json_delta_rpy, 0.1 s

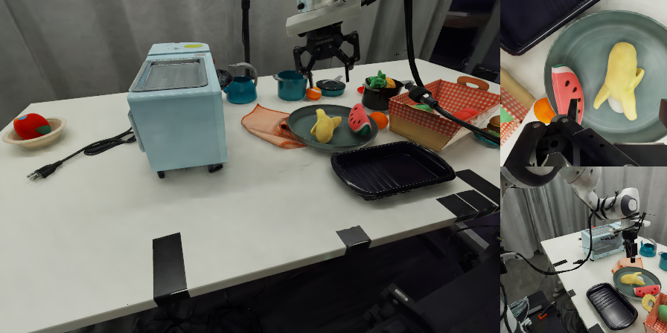R 617 -48 159, -14 -23 -96, 63 73 -27, 81. Camera 140 373 377, 73 -30 -61, -41 -91 -3

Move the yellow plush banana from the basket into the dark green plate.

{"done": true}
